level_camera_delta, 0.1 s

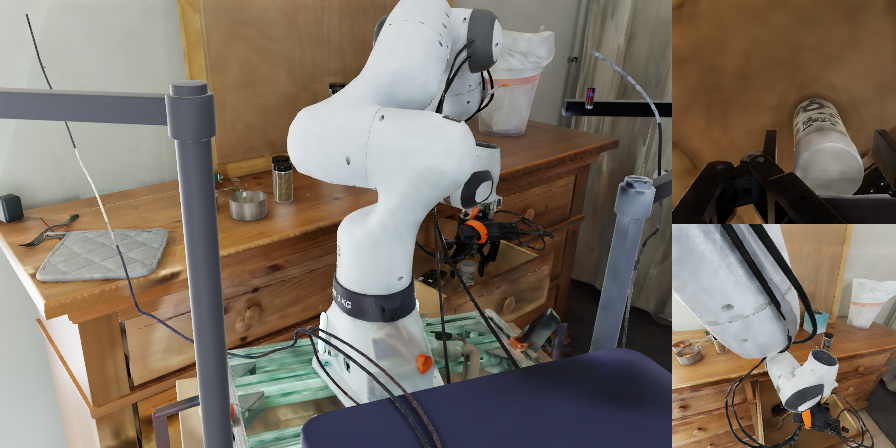R 330 699 1359, -2 100 8, -99 -1 -13, 68. Camera 506, 0 38 92, 100 0 0

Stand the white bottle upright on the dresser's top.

R500505507503500499500
